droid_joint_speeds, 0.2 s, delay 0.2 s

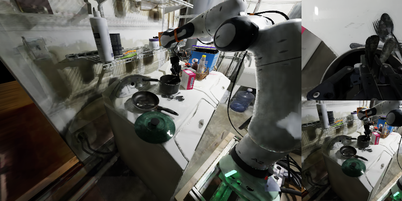R joints -12 31 -2 -76 -7 88 -22, 588 -185 145, -38 -6 -92, -18 98 1, 15. Camera 79 477 478, 65 -49 -58, -60 -80 2

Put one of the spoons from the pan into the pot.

[0.00, 0.04, 0.00, -0.07, 0.00, 0.11, 0.02, 1.00]
